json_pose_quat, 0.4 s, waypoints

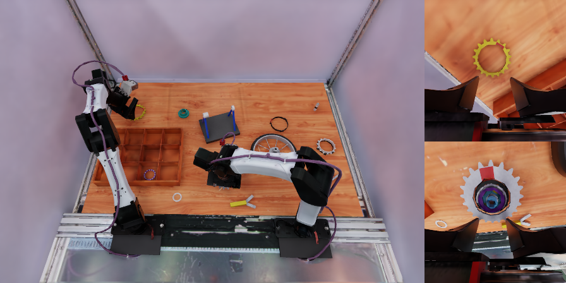R 151 -16 58, 29 -5 -96, -11 -99 2, 69. L 506 440 46, 38 -30 -87, -59 -80 2, 81. Camera -181 8 936, 51 3 -86, 2 -100 -2
{"right": {"position": [0.151, -0.016, 0.058], "rotation": [0.018, 0.988, -0.051, 0.148], "gripper": 0.069}, "left": {"position": [0.506, 0.440, 0.046], "rotation": [0.086, 0.920, -0.300, 0.235], "gripper": 0.081}}

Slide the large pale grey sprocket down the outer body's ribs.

{"right": {"position": [0.151, -0.015, 0.058], "rotation": [0.015, 0.987, -0.052, 0.149], "gripper": 0.028}, "left": {"rotation": [0.087, 0.920, -0.300, 0.235]}}
